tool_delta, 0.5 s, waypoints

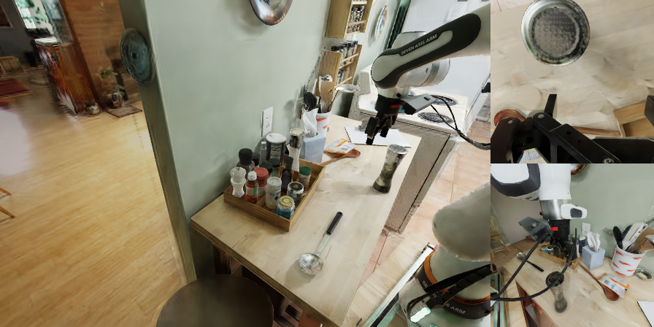R 472 420 756, 2 100 -1, -81 1 -59, 88. Camera 629, 0 57 82, 100 0 0

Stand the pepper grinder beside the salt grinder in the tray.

R563455492499499515499
